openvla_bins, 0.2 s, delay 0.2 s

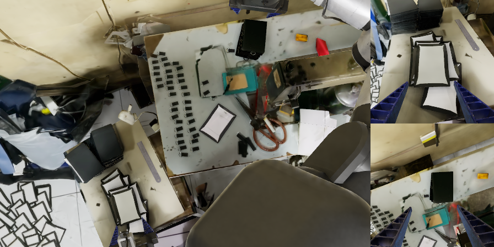R 192 -313 936, 2 -4 100, 99 13 -2, 83. L -178 325 1064, -27 -62 74, 95 -29 11, 84. Camera 1042, 0 -21 -98

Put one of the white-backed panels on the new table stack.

128 128 128 128 128 128 207 127 128 132 128 128 128 207
